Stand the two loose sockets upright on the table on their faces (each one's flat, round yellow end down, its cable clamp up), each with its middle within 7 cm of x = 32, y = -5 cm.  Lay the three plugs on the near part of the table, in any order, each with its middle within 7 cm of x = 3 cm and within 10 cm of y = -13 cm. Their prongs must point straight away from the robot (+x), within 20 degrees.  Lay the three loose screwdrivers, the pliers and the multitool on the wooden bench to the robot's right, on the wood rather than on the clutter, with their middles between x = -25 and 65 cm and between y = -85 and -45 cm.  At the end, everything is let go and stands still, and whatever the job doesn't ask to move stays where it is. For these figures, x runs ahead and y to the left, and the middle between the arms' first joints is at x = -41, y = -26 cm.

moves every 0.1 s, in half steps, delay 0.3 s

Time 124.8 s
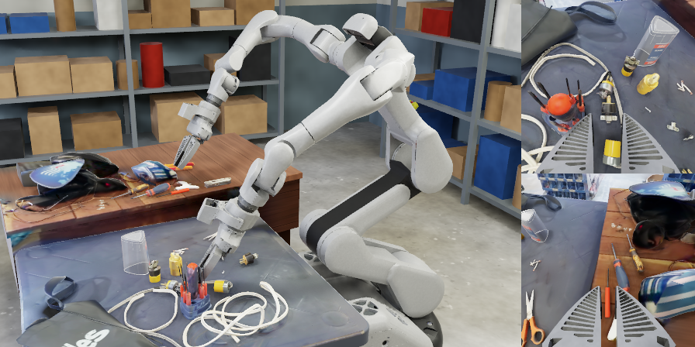C520 R430676742452582468446501584024e513573835 L461702603451586515506487599048e562571613

L499502504
L499502504
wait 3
L492508504
L487518506
L484524509502502501500
L484524509
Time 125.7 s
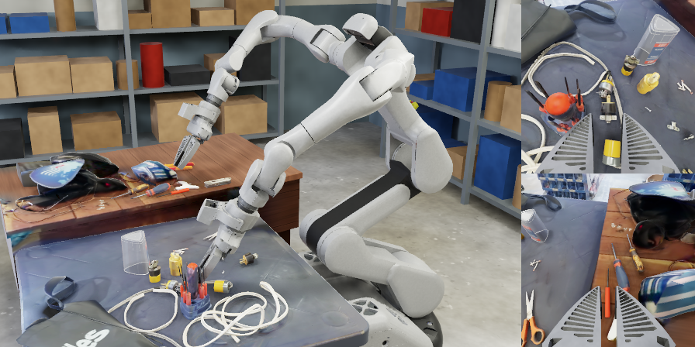C520 R430676742452582468446501584024e513573835 L461703603451586515506486599048e561571613

L487524506
L489522507
L489520507
L487520506
L490518505
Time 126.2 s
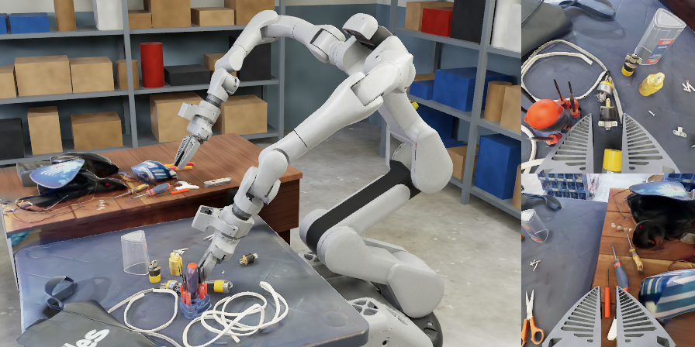C520 R430676742452582468446501584024e513573835 L458708604451586516507486599048e556576616

L492514506
L492512506
L492510504
L494508504
L494506504
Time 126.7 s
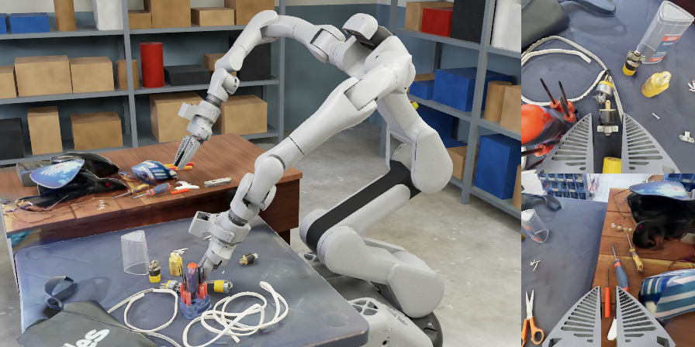C520 R430676742452582468446501584024e513573835 L456713605451586516507486599048e553580618

L495504502501500503495
L497500501501500503495
L500500500500500500492
L500500500500500500492
L500500500500500500492
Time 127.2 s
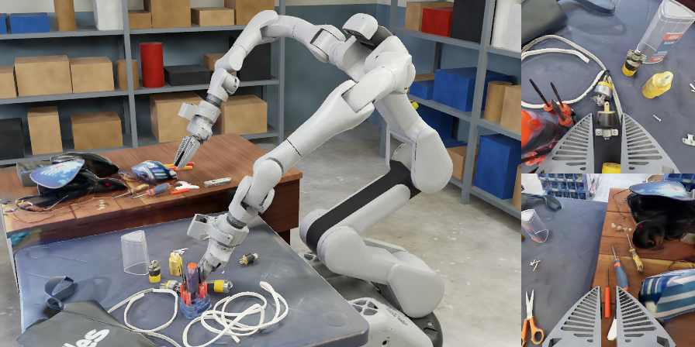C520 R430676742452582468446501584024e513573835 L454714606451586516507486599045e552581619

L500500500500500500492
L500500500500500500492
L500500500500500500495
L500500500500500500495
L508486496500500500506
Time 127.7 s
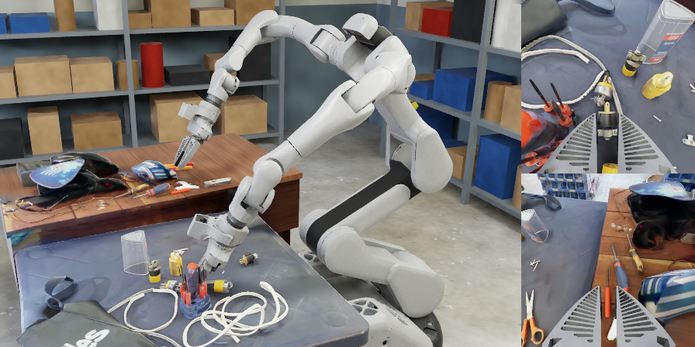C520 R430676742452582468446501584024e513573835 L454714606451586516507486599034e552581619

L517472495
L528448487
L536432483
L520450486
L503478492e522494487
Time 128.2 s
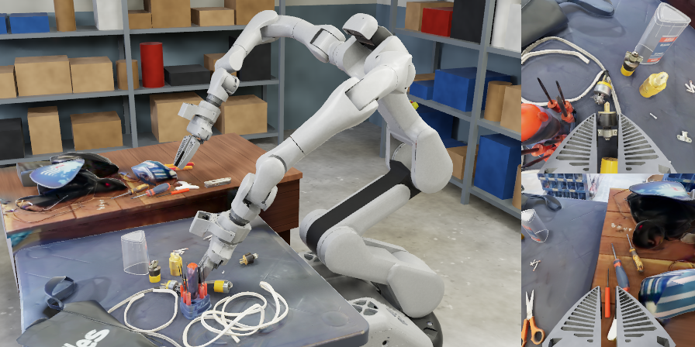C520 R430676742452582468446501584024e513573835 L457711606451586516507485599034e554578617

L501498496e511506493
L511510498
L509508499
L504504499
hold
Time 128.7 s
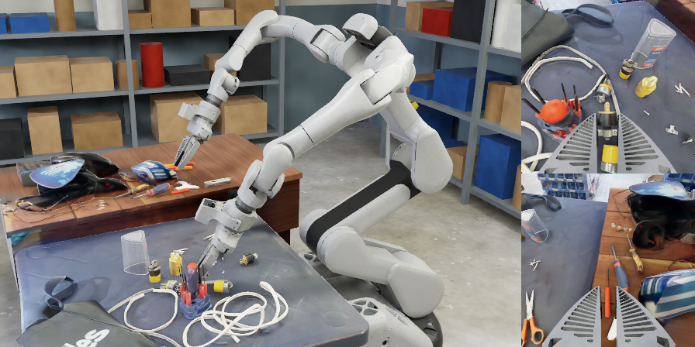C520 R430676742452582468446501584024e513573835 L460703604450585516507485599034e561572613

hold
hold
hold
L511488523500496500508
L524474547500494500500
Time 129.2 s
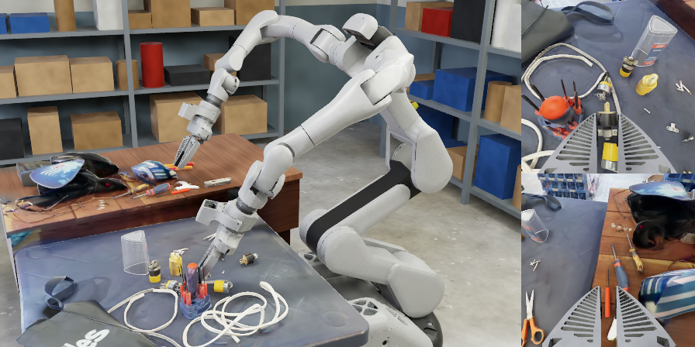C520 R430676742452582468446501584024e513573835 L460703604451585516507486599034e562572612

L528472565502492501500
L528484565502488501500
L529492568502488501500
L529494568501490503500
L526494569501488503500
L527494567503488503500
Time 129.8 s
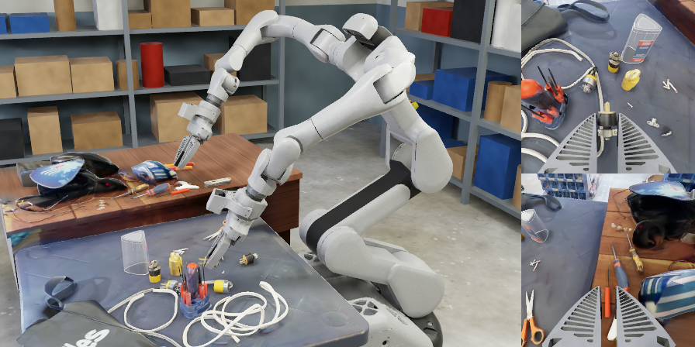C520 R430676742452582468446501584024e513573835 L467701616450586511500487599034e571568608

L526496569503488503500e532518488
L529496568501486503500e525520490
L537506570503486499500
L532504571504486501500
L530504570503486503500
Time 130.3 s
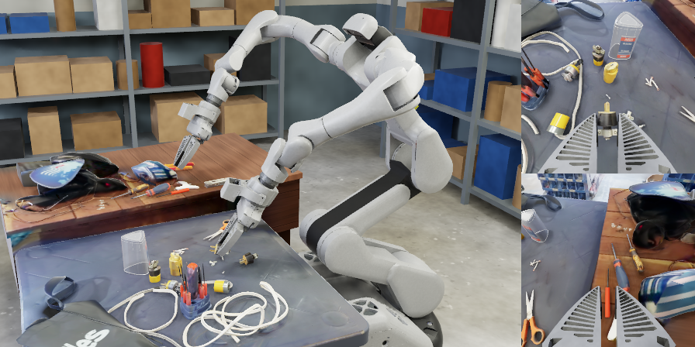C520 R430676742452582468446501584024e513573835 L474699632448585505490488599034e579570606

L535508570504488501500
L535516570502488501500
L533522569502488501500
L529522561503492499500
L524528547502494501500
